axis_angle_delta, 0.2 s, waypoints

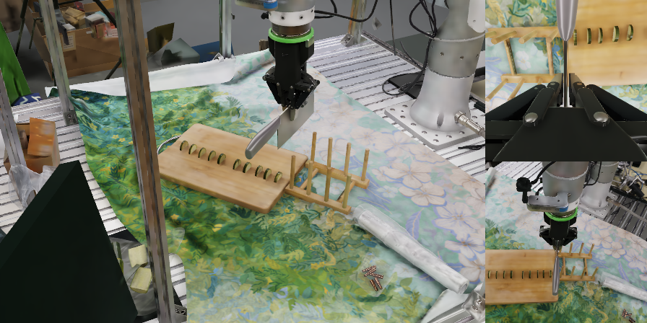R 524 57 194, -5 1 -100, 51 -86 -4, 5. Camera 1102 989 845, -36 -73 -58, -90 44 0

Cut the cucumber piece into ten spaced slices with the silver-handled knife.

position: -3.2 3.9 -0.3; rotation: 0.13 0.13 0.98 0.9; gripper: 0.0
